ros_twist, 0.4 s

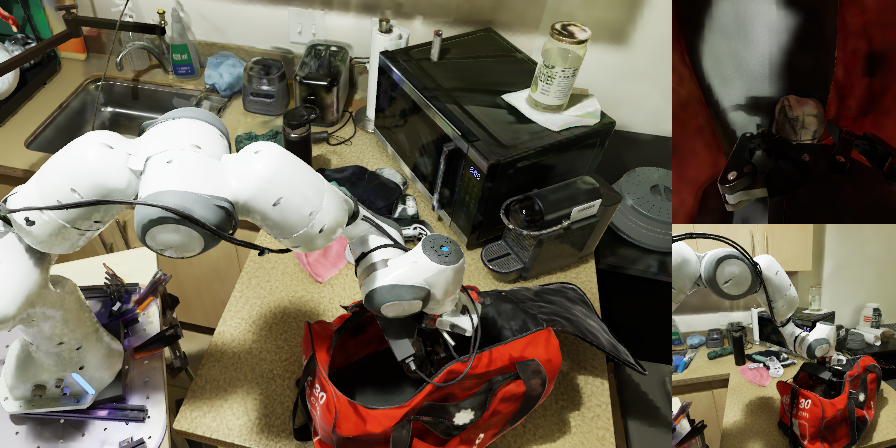R 652 -138 36, 0 0 -100, -9 100 0, 89. Camera 319 -641 1059, 19 65 -73, 96 -28 0

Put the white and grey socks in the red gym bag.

twist: {linear: {x: 0.002, y: -0.001, z: 0.210}, angular: {x: 0.00, y: -0.01, z: 0.08}}
gripper: {position: 0.089}
